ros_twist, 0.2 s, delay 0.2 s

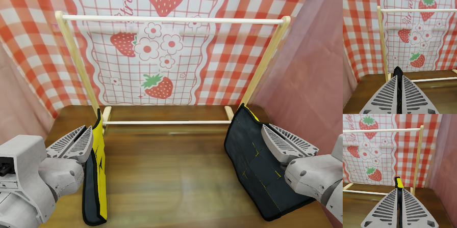R 422 -245 280, 93 12 -34, 13 -99 0, 9. L 433 210 254, 94 -6 -34, -6 -100 0, 9. Camera 173 18 609, 67 -5 -74, -2 -100 4

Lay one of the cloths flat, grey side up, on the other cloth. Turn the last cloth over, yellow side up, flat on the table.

right_twist: {linear: {x: 0.004, y: 0.135, z: -0.026}, angular: {x: 0.00, y: 0.00, z: 0.00}}
right_gripper: {position: 0.000}
left_twist: {linear: {x: 0.000, y: 0.000, z: 0.000}, angular: {x: 0.00, y: 0.00, z: 0.00}}
left_gripper: {position: 0.000}
